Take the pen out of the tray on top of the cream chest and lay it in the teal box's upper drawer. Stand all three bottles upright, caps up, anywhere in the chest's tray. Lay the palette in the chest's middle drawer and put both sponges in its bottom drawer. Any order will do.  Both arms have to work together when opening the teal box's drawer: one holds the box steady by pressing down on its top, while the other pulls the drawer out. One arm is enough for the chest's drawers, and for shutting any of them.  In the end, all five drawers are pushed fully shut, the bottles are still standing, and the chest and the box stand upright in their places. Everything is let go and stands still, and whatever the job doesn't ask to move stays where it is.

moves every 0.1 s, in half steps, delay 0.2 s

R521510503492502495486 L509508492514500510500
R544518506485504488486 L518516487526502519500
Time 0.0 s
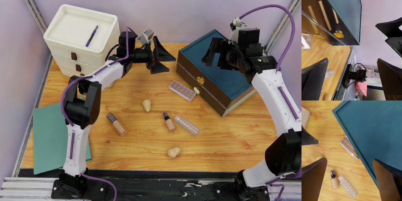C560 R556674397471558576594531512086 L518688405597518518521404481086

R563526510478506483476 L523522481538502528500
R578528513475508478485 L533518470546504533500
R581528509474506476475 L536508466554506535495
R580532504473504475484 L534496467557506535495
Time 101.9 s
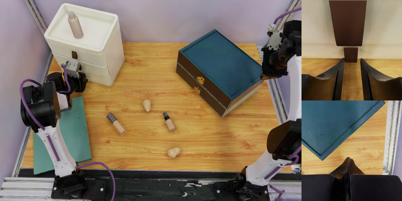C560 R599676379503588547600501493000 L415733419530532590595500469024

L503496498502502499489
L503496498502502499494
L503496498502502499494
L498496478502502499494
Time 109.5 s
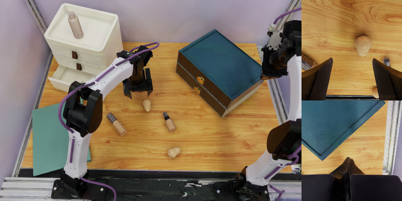C560 R599676379503588547600501493000 L485721387504597523599493513069

L518498484473494505500
L516502483474494504500
L511504477475494506500
L510504475475496506500
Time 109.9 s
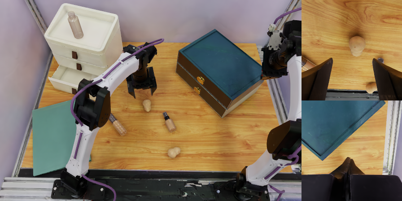C560 R599676379503588547600501493000 L489721388503599514598494517069

L512502478477496505500
L511500479477496505500
L505502474480498505500
L499500468483500506500
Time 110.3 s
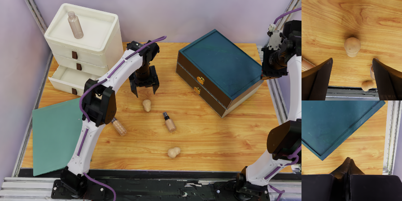C560 R599676379503588547600501493000 L491722390503600508598495520069

L494498464485500507500
L496496472489500505500
L499496475490500504500
L499496475490500504500
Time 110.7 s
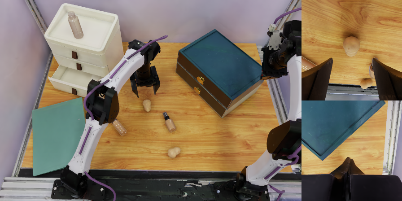C560 R599676379503588547600501493000 L492722390502600504598497520069

L501498478492500503500
L500498486
L500498493
hold
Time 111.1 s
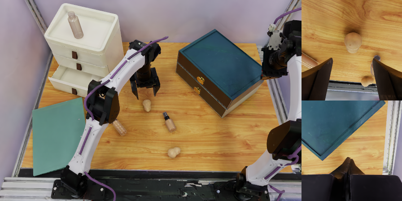C560 R599676379503588547600501493000 L492722387501600501598499521069

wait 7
L501520506500502500500
L505540511
L505564511
L504586510500504500500
L501586506
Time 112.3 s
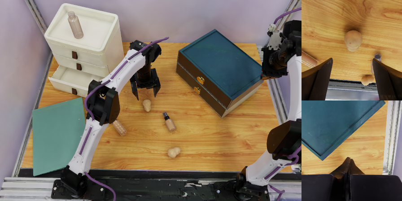C560 R599676379503588547600501493000 L492723386501600500598499521069

L504572510
L505552511505504497500
L503544508503504498500
L501530506
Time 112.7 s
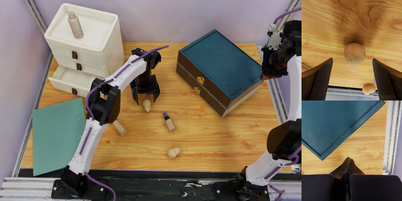C560 R599676379503588547600501493000 L491734386499600498598501521069

L501518506
L500512504502504499494
L499512503502504499494
L498512501500504500488
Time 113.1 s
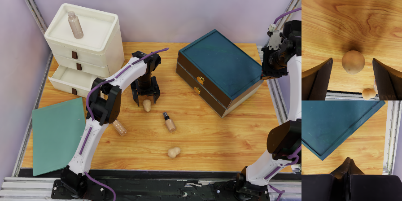C560 R599676379503588547600501493000 L492737386500600499598500521068

L497510499500502500488
L498504501500502500488
L498504501500502500488
L498500501500500500488
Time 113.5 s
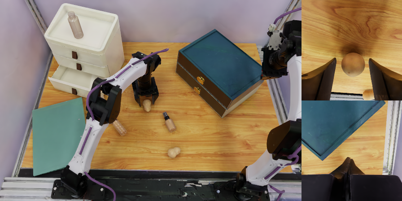C560 R599676379503588547600501493000 L492738386500600499598500520054

L498500501500500500488
L498500501500500500488
L500500500500500500488
L499500498500500500488
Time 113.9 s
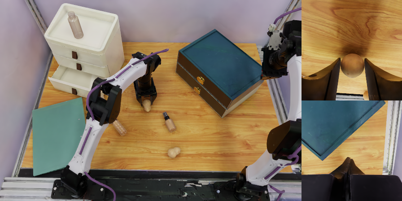C560 R599676379503588547600501493000 L492738386500600499598500519038

L499500498500500500488
L499500498500498500488
L500498500500498500494
L500496500500500500494
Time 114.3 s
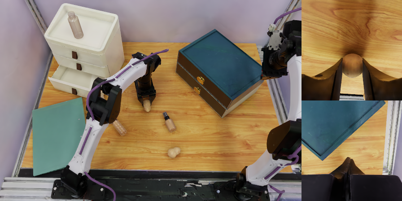C560 R599676379503588547600501493000 L492739386500600499598500519029

L500472500500500500494
L501446502500500500504
L501422502
L501406502
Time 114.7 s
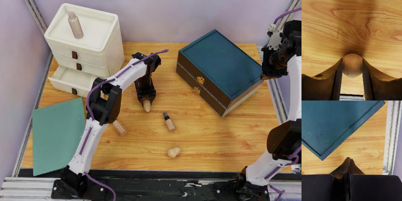C560 R599676379503588547600501493000 L492738386500600499598500519029

L497432495
L492462486495500503500
L489488483493498504500
L492494486495500503500
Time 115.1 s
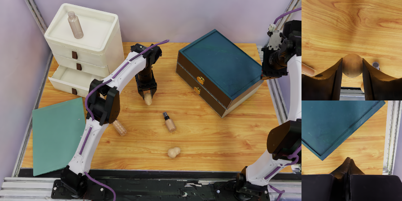C560 R599676379503588547600501493000 L493727389502600503598497519029

L495496492
L495496492
L496496493
L497496495
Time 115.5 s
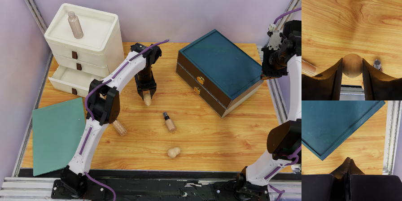C560 R599676379503588547600501493000 L492726387501600501598498519029

L498496497
hold
hold
hold
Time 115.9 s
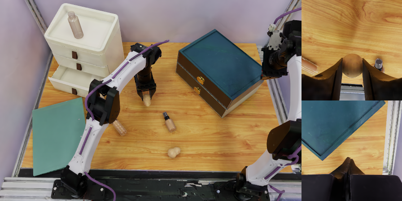C560 R599676379503588547600501493000 L492726387501600500598499519029

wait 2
L501496502
L501496502
L501496502
L501496502
L477482500512504500500
L451468500522508498500
L433454502534514498500
L431436526550516493500
L431438545556518491500
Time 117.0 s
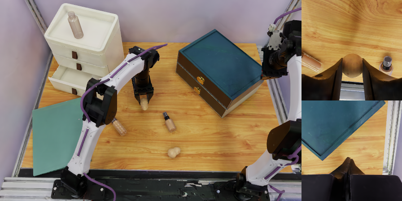C560 R599676379503588547600501493000 L487726381499600497599502516029

L430452546555518494500
L430462543552520496500
L429466542550520497500
L430460543553520498500
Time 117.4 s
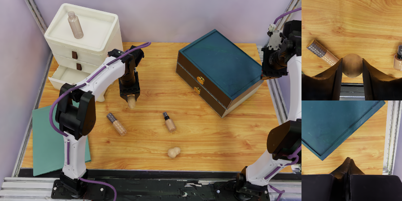C560 R599676379503588547600501493000 L475716379503598517599495509029

L430454546554520497500
L430450546556522498500
L430448546554522500500
L431450548553524498500
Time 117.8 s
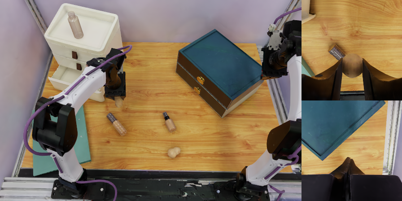C560 R599676379503588547600501493000 L462711379507593535600492501029

L432450547553524498500
L432452547553526498500
L435448547553526498500
L437446551554528497500
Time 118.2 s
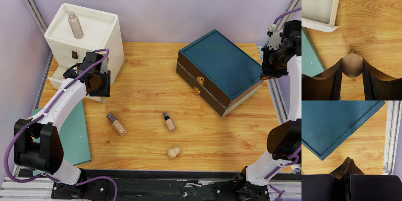C560 R599676379503588547600501493000 L448705380510584553599493492029

L437446553556530498500
L438450560557532497500
L438450567558532499500
L458464585554532500500
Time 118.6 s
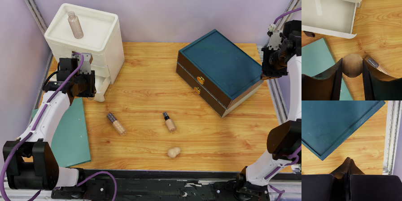C560 R599676379503588547600501493000 L433699382516570569598494483029

L478476601550530502500
L507498611539526502500
L525520612527520502500
L530530609519512500500
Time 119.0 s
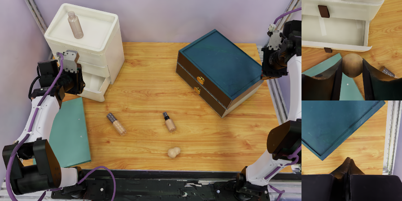C560 R599676379503588547600501493000 L426697389522558579597497475029

L535524610519510500500
L531520610522506501500
L521516609524502501500
L509526591524500501500
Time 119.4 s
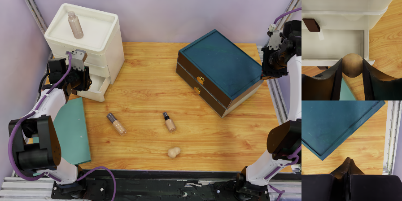C560 R599676379503588547600501493000 L430708399528558577595496468029

L503528573522498501500
L501516558522498501500
L500518545519498500500
L501524535516500499500
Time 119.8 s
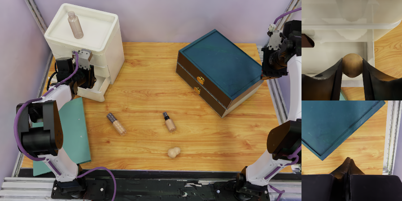C560 R599676379503588547600501493000 L431715407528556578595498468029

L502534529511500498500
L501536525509500499500
L501524525509500499500
L500518523511500498500
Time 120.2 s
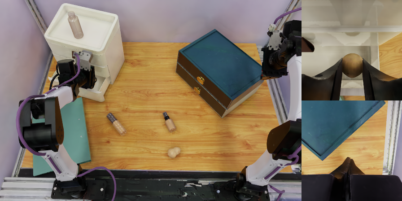C560 R599676379503588547600501493000 L431718409527553580595499468029

L499516522511500498500
L500522519509500499500
L501526516508500497500
L501524516508500497500
